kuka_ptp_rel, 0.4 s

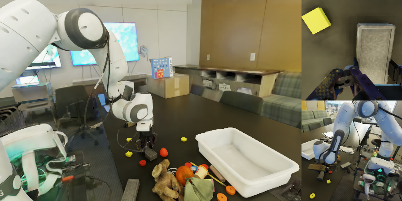R joints 25 47 0 -114 -3 160 104, 521 246 23, -1 0 -100, 98 22 -1, 44. Camera 262 -432 552, 39 87 -30, 91 -42 -6

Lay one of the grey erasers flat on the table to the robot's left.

PTP_REL {A1 0.15, A2 -0.05, A3 -0.13, A4 -0.15, A5 0.21, A6 0.14, A7 -0.12}
GRIP(3.6)
